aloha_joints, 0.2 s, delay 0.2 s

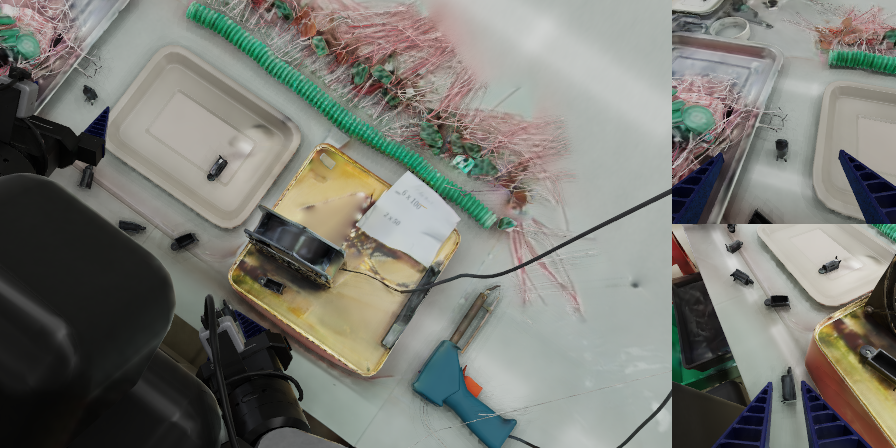R joints -39 -63 110 -136 43 43 -14, 132 -42 50, 35 70 -63, 90 -44 0, 27. L joints -25 70 -99 -136 -42 95 -34, 246 309 74, 81 23 -55, 27 -96 0, 103. Camera 156 -201 1197, 14 10 -98, 58 -81 0
[-0.436, 1.221, -1.728, -2.376, -0.726, 1.663, -0.602, 1.00, -0.683, -1.104, 1.921, -2.369, 0.745, 0.742, -0.244, 0.26]

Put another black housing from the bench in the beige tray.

[-0.436, 1.221, -1.728, -2.376, -0.726, 1.663, -0.602, 1.00, -0.611, -1.053, 1.844, -2.271, 0.740, 0.693, -0.252, 0.26]
